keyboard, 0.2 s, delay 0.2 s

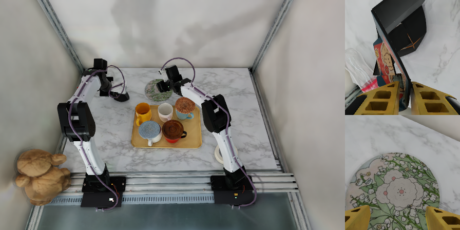R -47 857 737, -41 66 62, 83 0 55, 54. L -334 823 656, -2 91 41, 0 41 -91, 9. Camera 951, 0 85 52, 100 0 0

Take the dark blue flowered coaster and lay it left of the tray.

R> d1 r2 L> d1 f19 s23 i2 x9
